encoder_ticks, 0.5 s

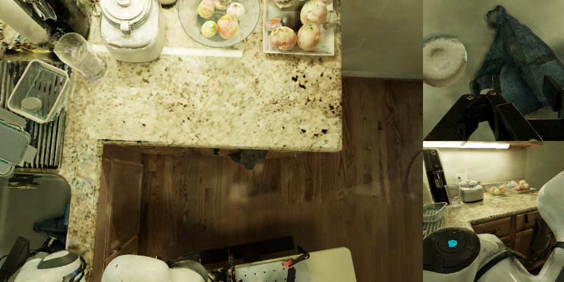R joints 43 80 50 -51 -72 133 -141, 349 796 -97, 23 32 -92, 80 -60 0, 51. Camera 511 139 1044, 11 -3 -99, -16 -99 1
2543,2961,2619,1466,1233,3559,447,51

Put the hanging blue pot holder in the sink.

2438,2791,2651,1279,1221,3571,501,82
